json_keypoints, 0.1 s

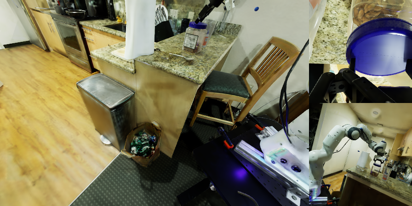R 743 -55 179, 45 25 -86, -50 86 -2, 79. Camera 22 617 310, 65 -36 -67, -43 -90 7
{"arm": {"points": [689.6, -84.9, 282.5, 768.2, -98.0, 180.1, 718.4, -12.9, 178.4]}}

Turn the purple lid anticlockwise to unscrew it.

{"arm": {"points": [694.1, -85.6, 279.3, 771.1, -91.3, 175.1, 714.8, -10.5, 175.6]}}
